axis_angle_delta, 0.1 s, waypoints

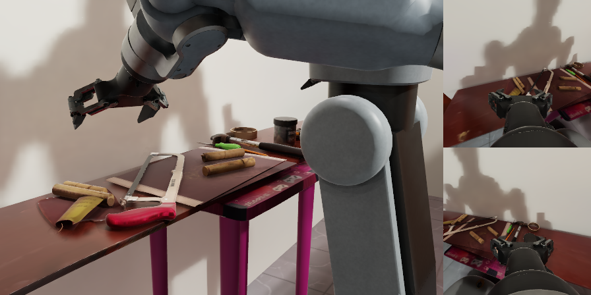R 297 -326 175, 78 23 -58, 28 -96 -1, 103. L 301 337 168, 78 -21 -59, -27 -96 -2, 103. Camera -256 751 296, 60 -76 -24, -79 -62 0

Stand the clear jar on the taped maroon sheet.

right position: 1.3 -1.8 -3.7; rotation: 0.25 -0.93 0.28 5.6
left rotation: 0.78 -0.21 -0.59 22.5
